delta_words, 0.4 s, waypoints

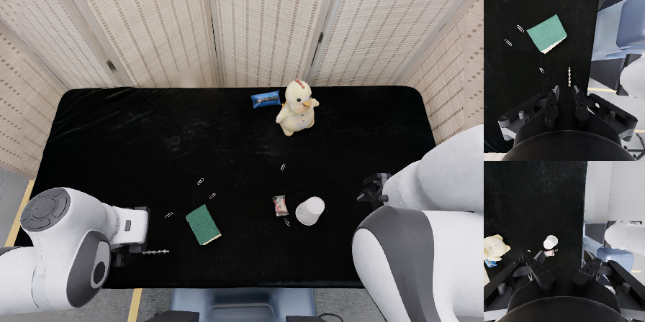R 247 533 98, 0 100 0, -2 0 -100, 85. L -280 698 80, 3 100 -2, 4 -2 -100, 32. Camera 843, -1 92 40, 100 1 0

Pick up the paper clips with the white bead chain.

L left 22 down 89 near 21 tipnear 3 ccw 1 close 1
